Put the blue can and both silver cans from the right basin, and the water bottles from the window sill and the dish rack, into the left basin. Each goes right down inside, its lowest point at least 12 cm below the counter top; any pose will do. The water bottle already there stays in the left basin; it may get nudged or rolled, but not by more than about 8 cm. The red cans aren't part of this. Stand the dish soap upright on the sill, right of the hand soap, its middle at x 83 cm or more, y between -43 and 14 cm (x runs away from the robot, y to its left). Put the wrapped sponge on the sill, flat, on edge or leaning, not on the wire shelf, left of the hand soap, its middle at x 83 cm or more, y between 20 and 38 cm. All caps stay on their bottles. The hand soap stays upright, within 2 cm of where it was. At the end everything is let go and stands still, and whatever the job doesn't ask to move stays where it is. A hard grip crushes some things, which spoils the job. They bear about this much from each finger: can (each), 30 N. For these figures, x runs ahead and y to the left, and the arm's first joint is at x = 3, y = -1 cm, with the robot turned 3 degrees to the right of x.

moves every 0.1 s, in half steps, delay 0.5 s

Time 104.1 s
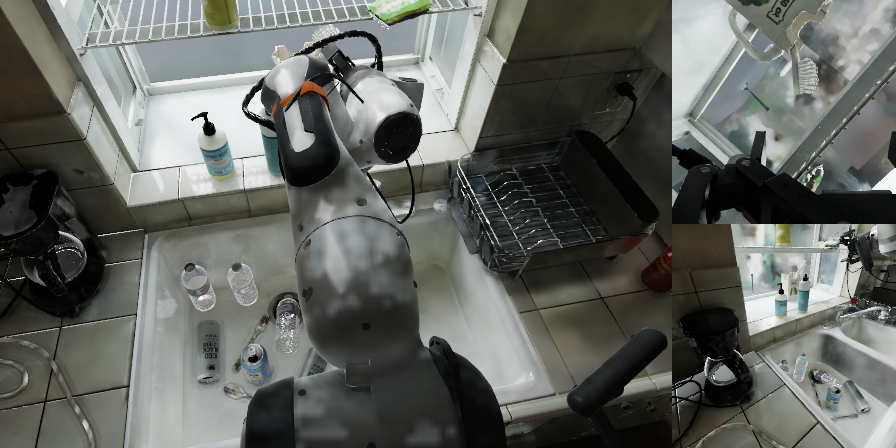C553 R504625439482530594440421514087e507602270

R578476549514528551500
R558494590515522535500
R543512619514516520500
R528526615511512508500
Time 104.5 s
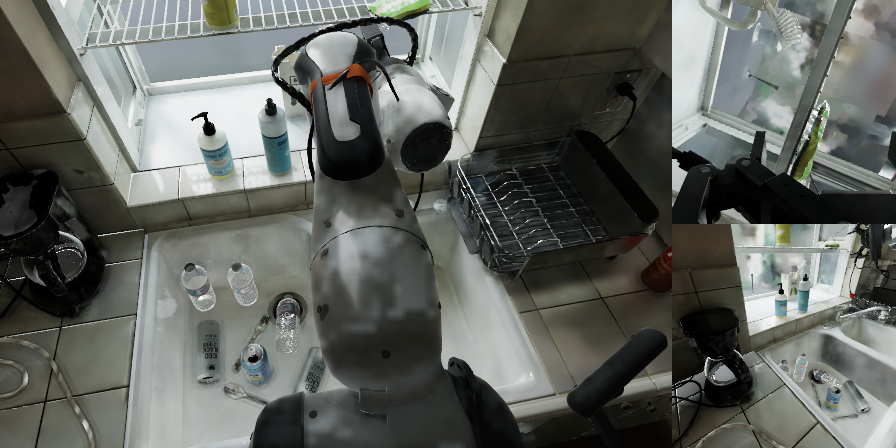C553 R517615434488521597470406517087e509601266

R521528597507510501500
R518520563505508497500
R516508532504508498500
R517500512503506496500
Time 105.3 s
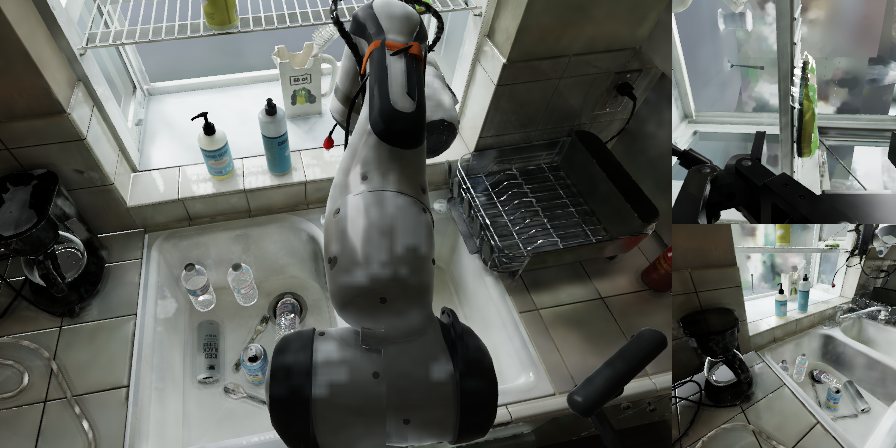C553 R526613451495509599501400509087e509609283

R509508500
R501506502
hold
hold
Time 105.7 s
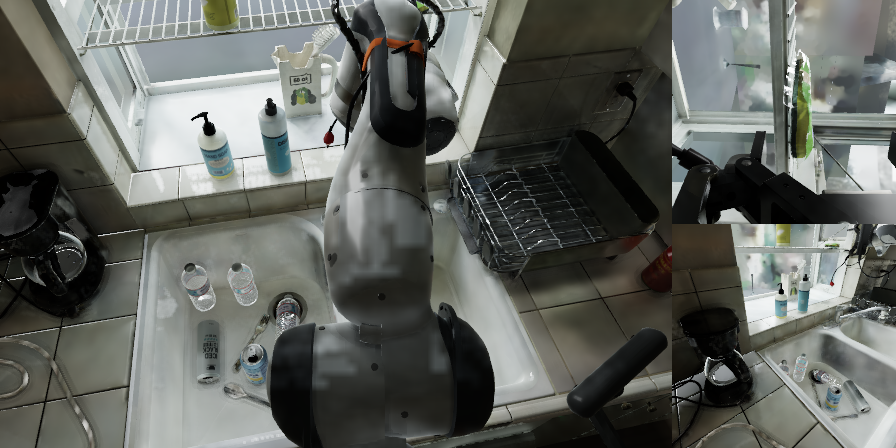C553 R527612452496507600501400507087e509610284

hold
hold
hold
hold
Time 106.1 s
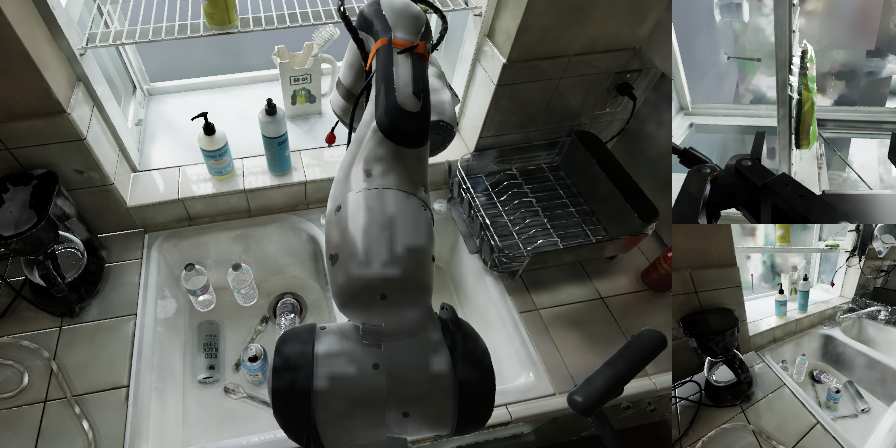C553 R529613451498508600500400508087e509610284

hold
R497504508504498498500
R494508519506496499500
R490514543511492499500
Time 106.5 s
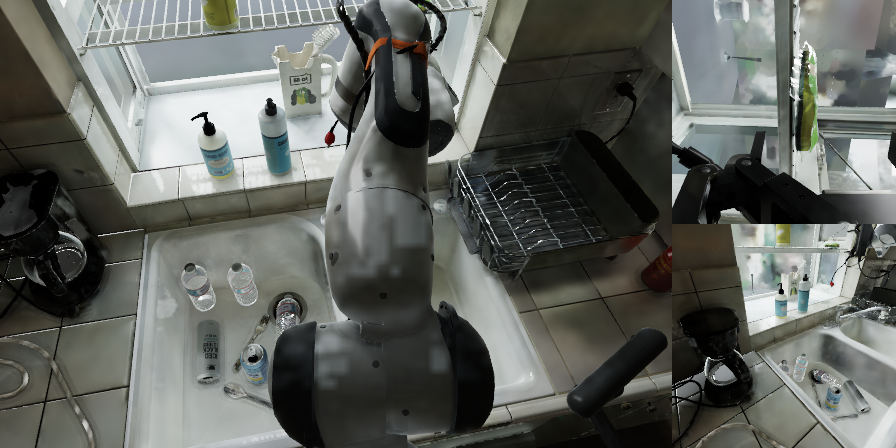C553 R528613452498508600500400508087e509611285

R487518564513488500500
R488516584513490498500
R492512596511492499500
R491504589508496498500
R493496580506496499500
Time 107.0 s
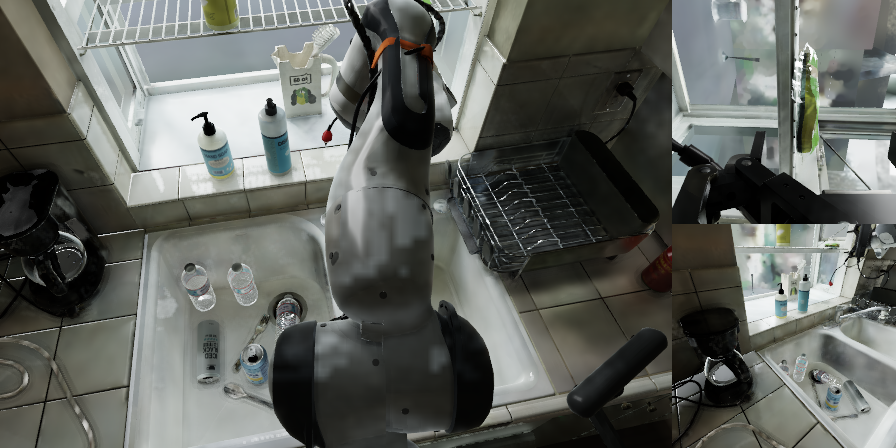C553 R528614453498506600500400506087e509612286

R491492563
R491490549
R493488535
R490488525
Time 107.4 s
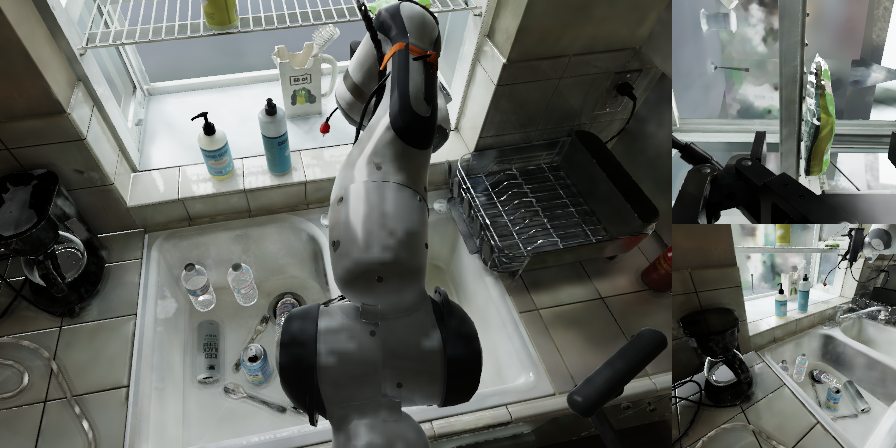C553 R526617462494502600500400502087e510618294

R487490515
R483492511
R483494506
R482496504
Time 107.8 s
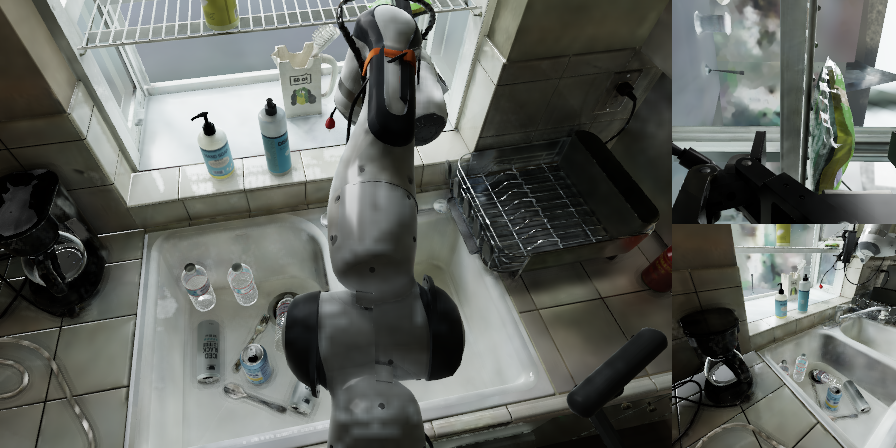C553 R526618471493500600500400500087e509628303

R484498504
R484498504
R486500503497498499460
R488500504498500501460
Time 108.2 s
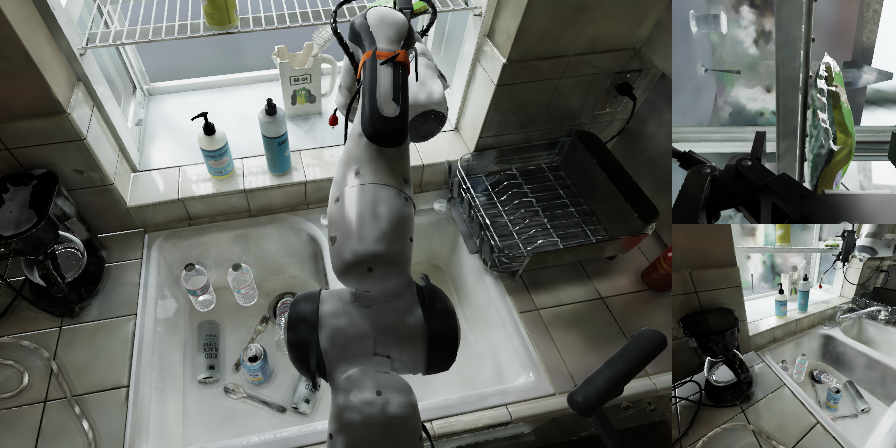C553 R527617473493498600500400498087e509632305

R496500502498500501460
R503500501499500503460
R506500499499500503460
R504500500499500503460
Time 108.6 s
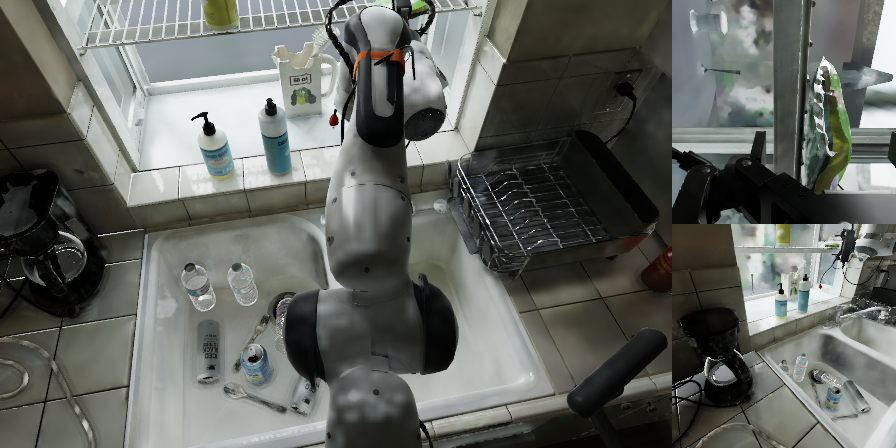C553 R526617473493499600499400499087e509632306

R504500500500500500469
R502500499500500500483
R502500499500500500489
R502500499500500500489
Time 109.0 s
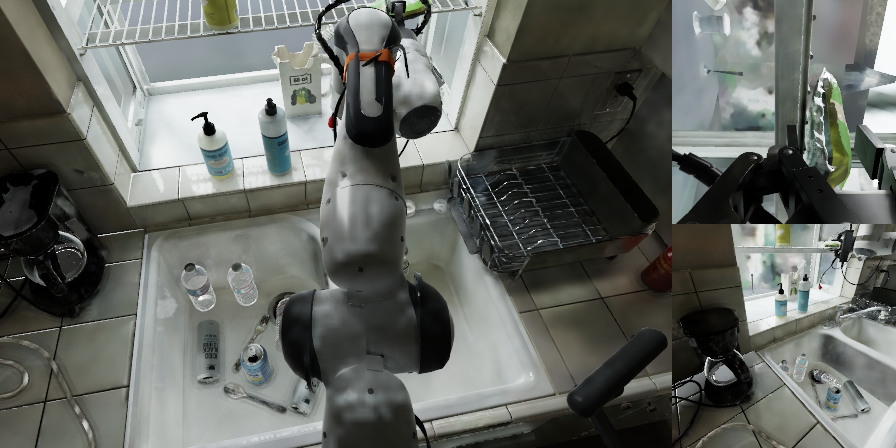C553 R524617474493500600499400500038e508632306

R502500499500500500489
hold
hold
hold
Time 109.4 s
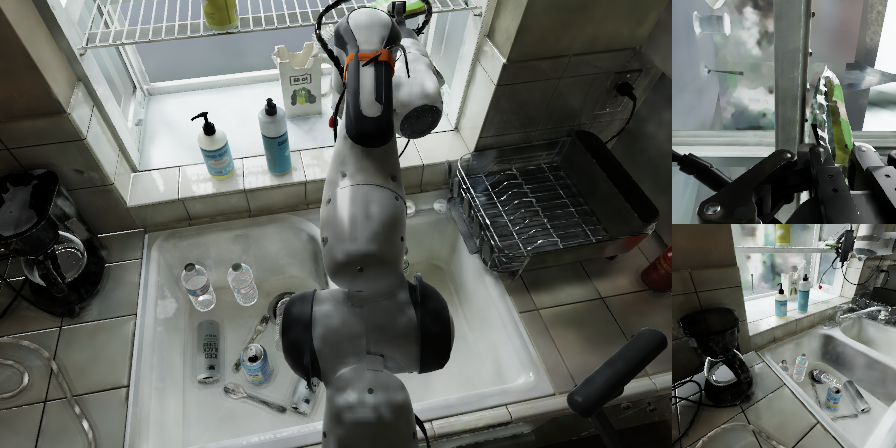C553 R525617474493500600500400500011e508632306

hold
R497490495
R497478490
R497470486
R497462481
R496468484
R496480487
R496494488
R496500491
R496502491
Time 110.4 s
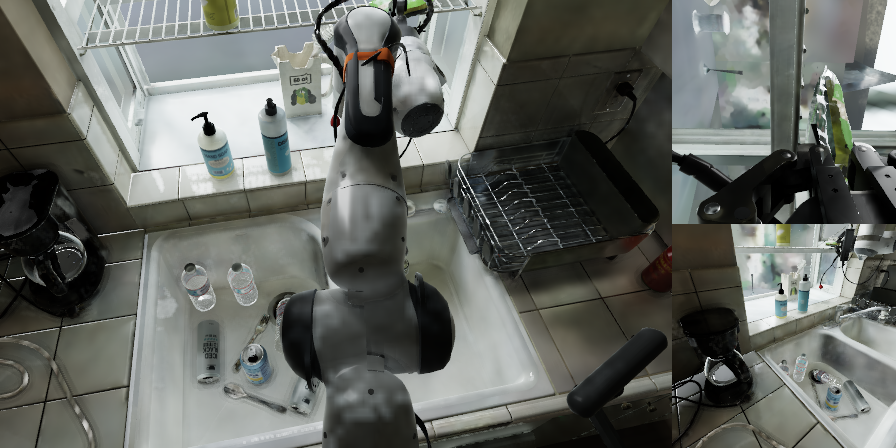C553 R525615473493500600499400499011e508632306

R496502491
R496502491
R496502493
R496502493
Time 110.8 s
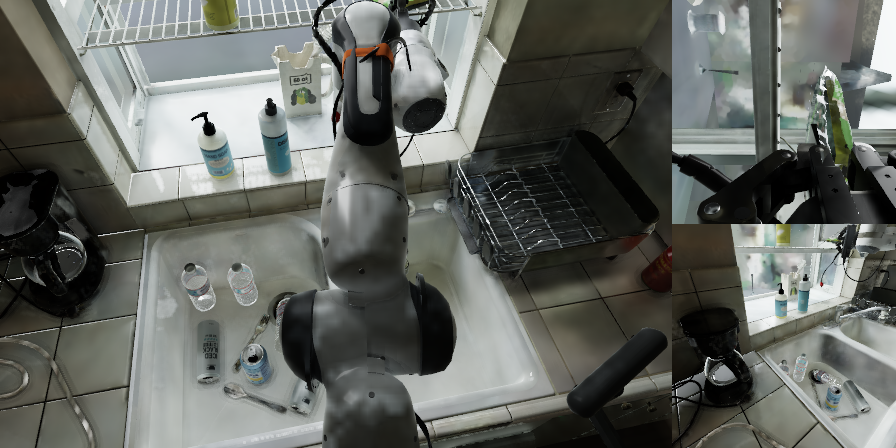C553 R525611472493498600499400498011e508631305

R498502496
hold
hold
hold
hold
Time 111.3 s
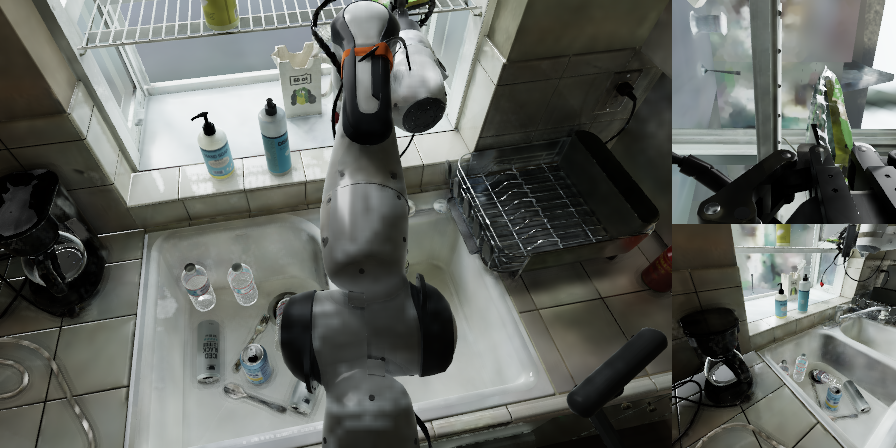C553 R525611472493499600500400499011e508630304

hold
R484490490497494495490
R468480476495490489490
R438474451489478478490
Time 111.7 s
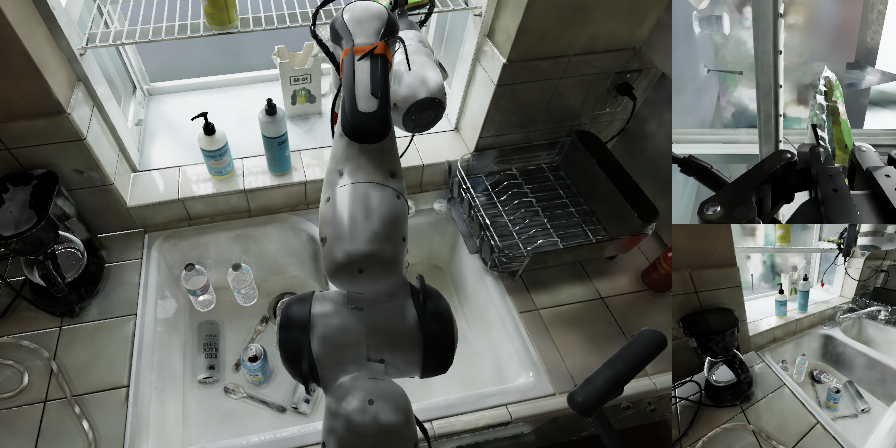C553 R525612471493500600500400500011e507629303

R412472425482470469490
R394480407477464462490
R389490397473462460490
R379504390472460458490
R373514389472460456490
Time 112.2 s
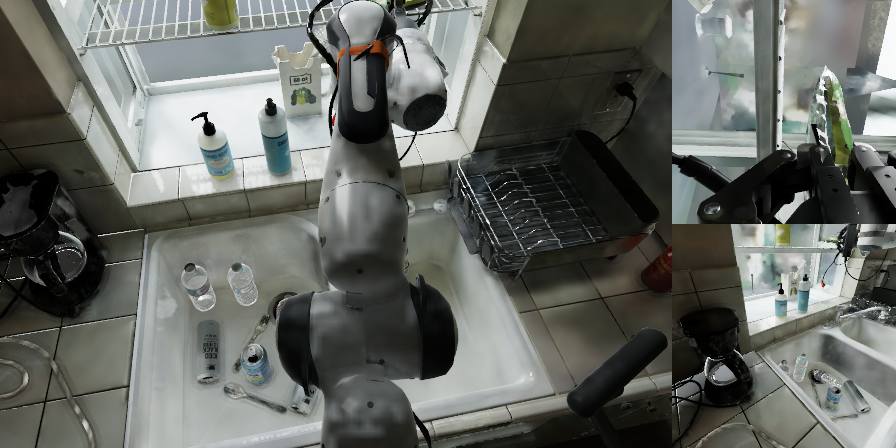C553 R523611470491502600496400501011e507627301

R364522391473460455490
R358524394478458455490
R352526399481458458490
R353528406487460460490
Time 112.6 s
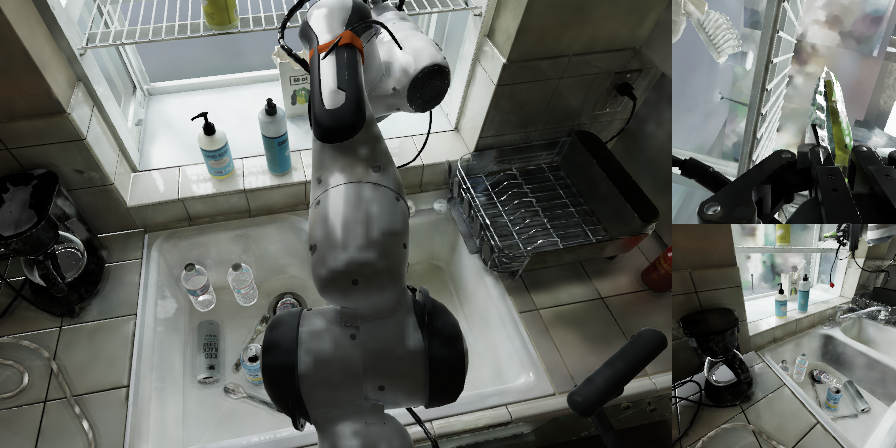C553 R507606461475515596475404508011e505615290

R354530412489462461490
R352532417493462463490
R352532422494462465490
R354532427495462467490
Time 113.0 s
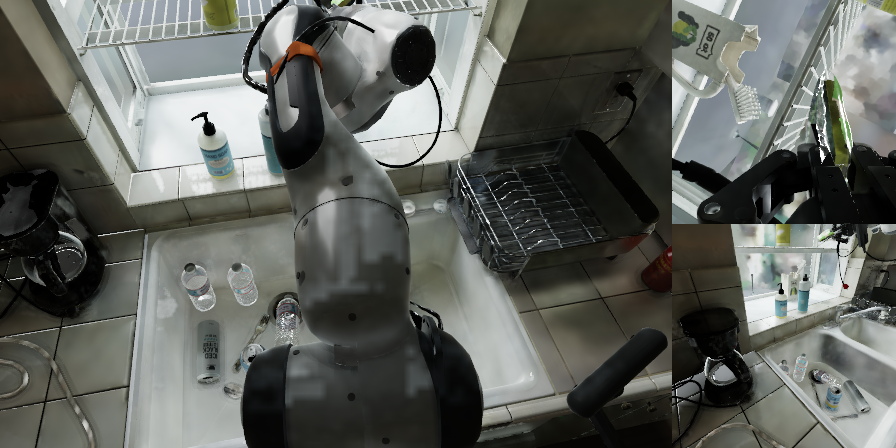C553 R487609446462535585451414513011e504606277

R354536431497462466490
R353540437497462466490
R353548446497462463490
R353556455498462461490
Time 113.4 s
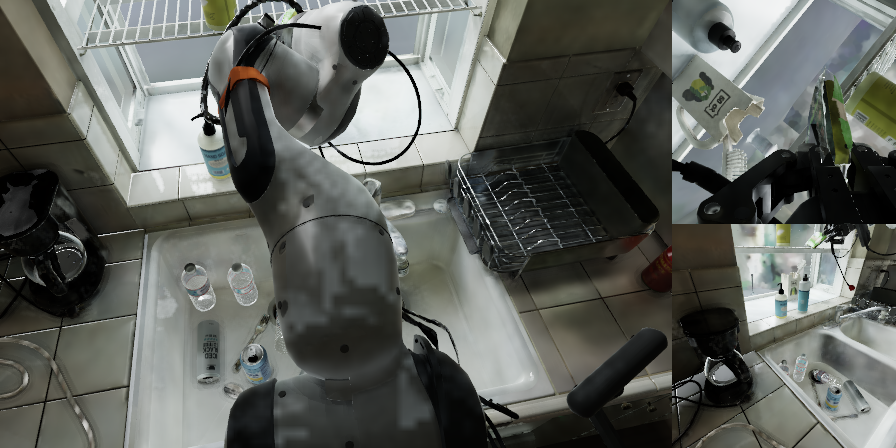C553 R465615433455550574432427508011e503603270

R355570474500464460490
R357580491501466457490
R362592515500468455490
R367600533502468454490
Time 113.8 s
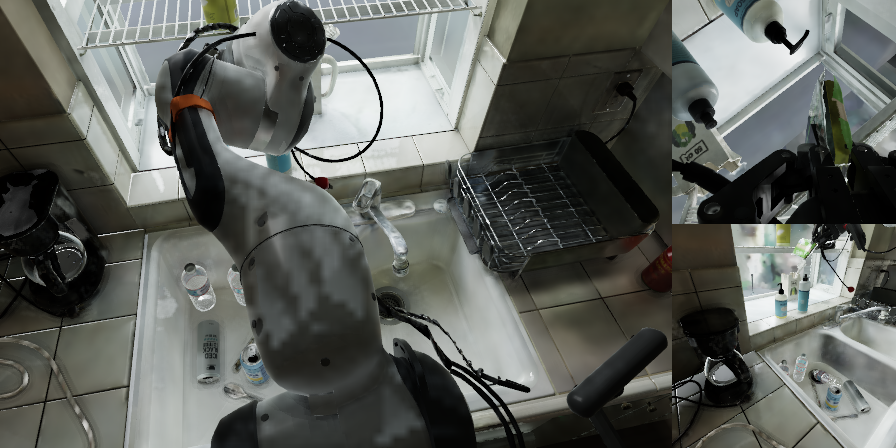C553 R444623422452562562420440497011e500602268

R377604550503470456490
R387608560505472455490
R395614568505474460490
R398618568506474462490
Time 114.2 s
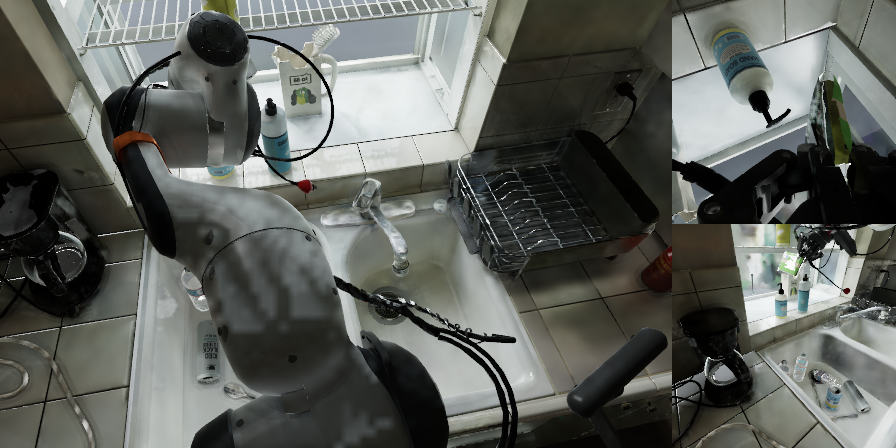C553 R424637414457574552410459484011e495604270

R411618569505476469490
R422616568505478475490
R443604564505482484490
R459594561507486492490
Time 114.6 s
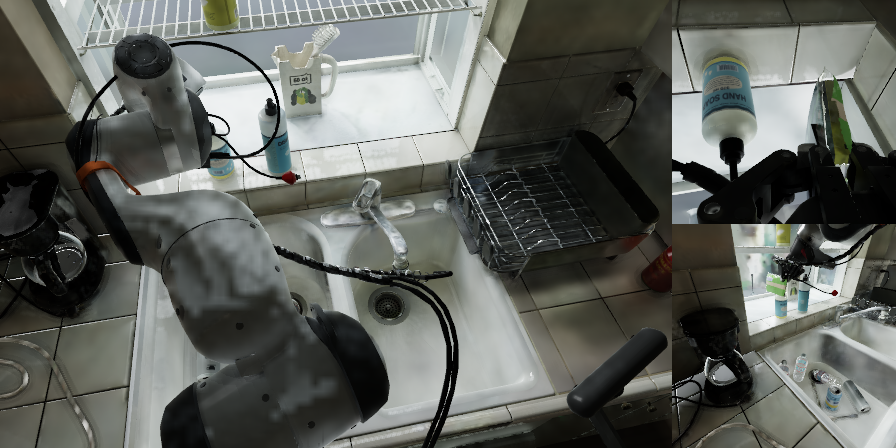C553 R410656415470584545406481472011e484613280

R470576553507488496490
R477560547506490499490
R478538542507490501490
R481526538508490503490
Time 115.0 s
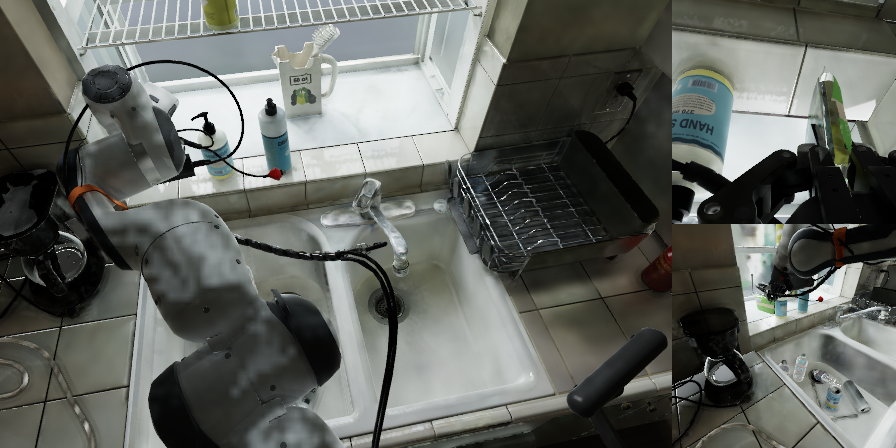C553 R399677422481589542406497465011e474628291

R482512531508490503490
R483510529506490504490
R484510526506490504490
R486510525506490504490
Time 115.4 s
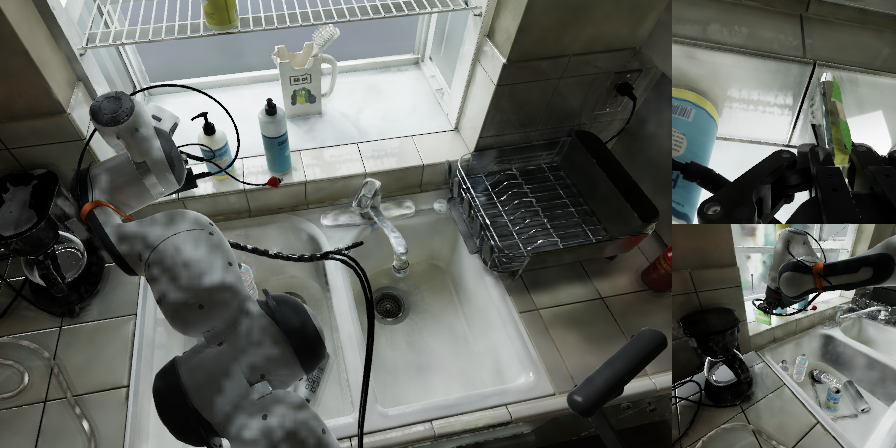C553 R397691426484590541407500464011e470638296

R485508523505490502490
R486508521504490503490
R487506518504492503540
R487504513502494504540
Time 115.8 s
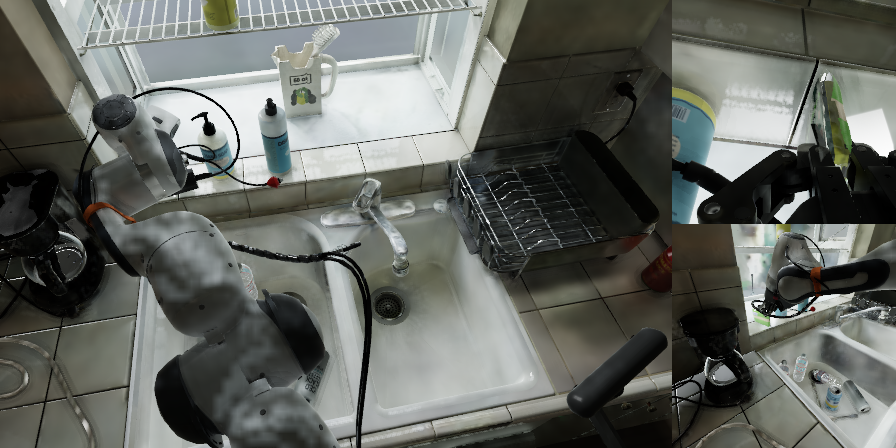C553 R396692428484589542407501464011e469640298

R488502508502496504540
R488492504502498504540
R489480501503498505528
R492476497500500504516
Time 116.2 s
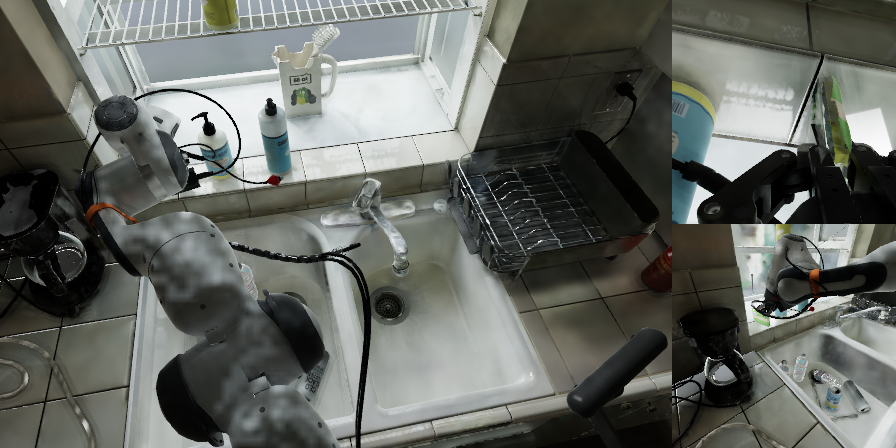C553 R396693429484589543408502462011e469642298

R496480496499500503505
R500490496
R503498492
R505504491
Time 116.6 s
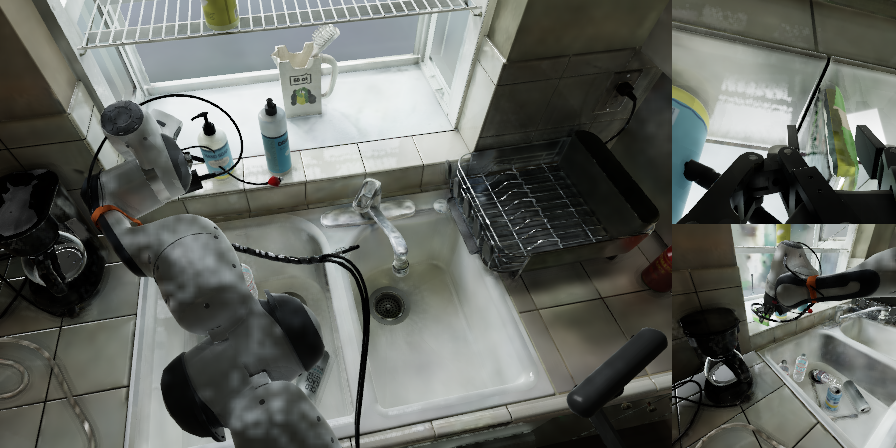C553 R395696431483588543408502460051e469645300

R503504492
R503502492
R502500495
R500500496
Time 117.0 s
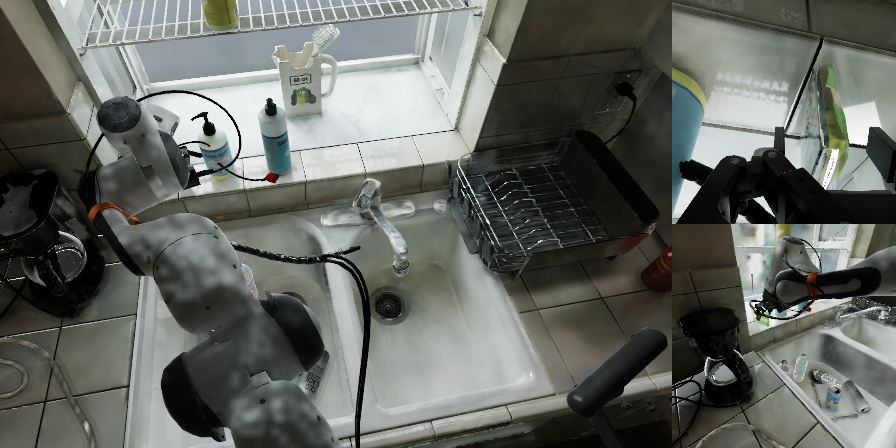C553 R394693432481587545408501460062e469645300

hold
hold
hold
hold
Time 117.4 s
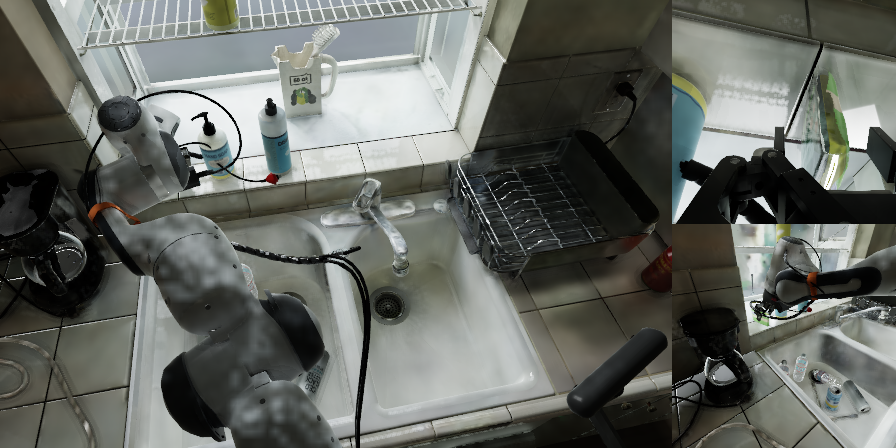C553 R394694431481588544408501460062e469645300

hold
R505482488
R509462478
R518430460
R524404441
R531398422500500500525
R538400410499500498525
R541420408500500496524
R544438413500500496512
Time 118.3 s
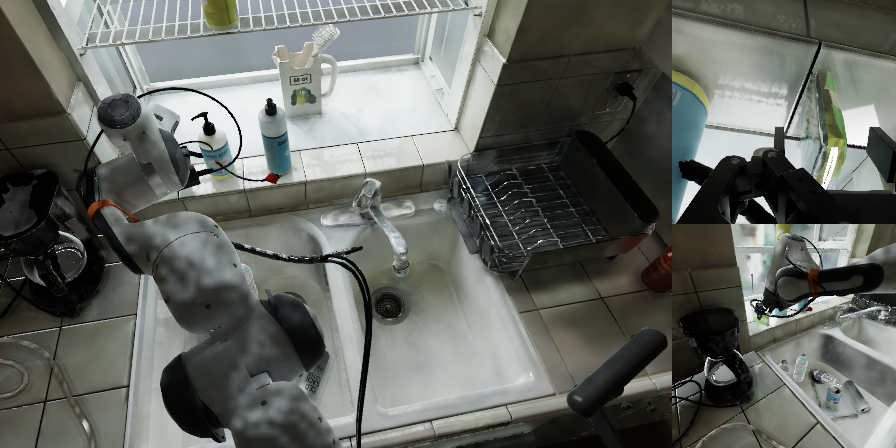C553 R395691430481588544408500460062e469642299

R543456425502502495500
R541468439504502494500
R535478458505504493500
R529482472508504494500
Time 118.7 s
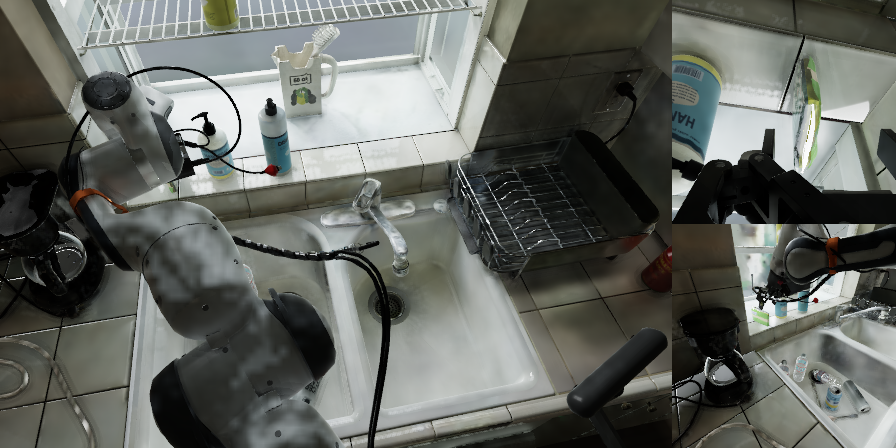C553 R397675422479588543409498459081e473628291

R522490489508504494500
R517496503509506496500
R512498512509506496500
R510500515509506496500
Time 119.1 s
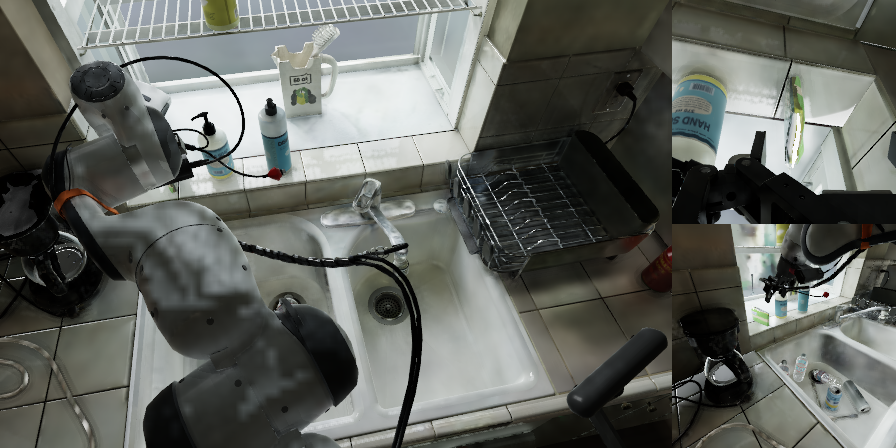C553 R401666409478589540409496458087e479616282

R508498516511506495500
R507496519511506495500
R504496513507506496500
R502498508504504498500
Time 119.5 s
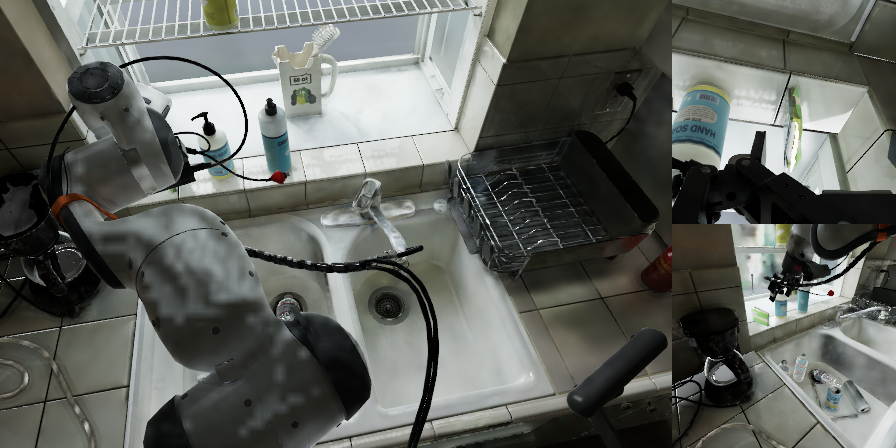C553 R403665405478589539409497458087e482612278

R501498506
R500498504
R500500504
hold
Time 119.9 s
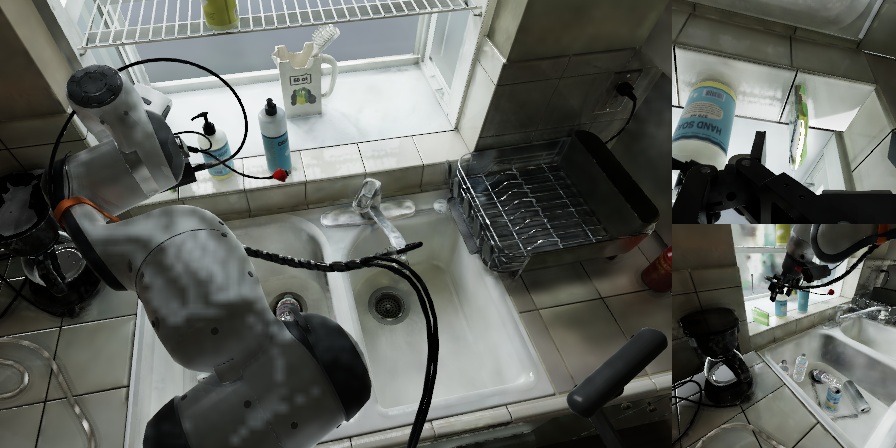C553 R404665406480589542409499459087e481612278

hold
hold
hold
hold
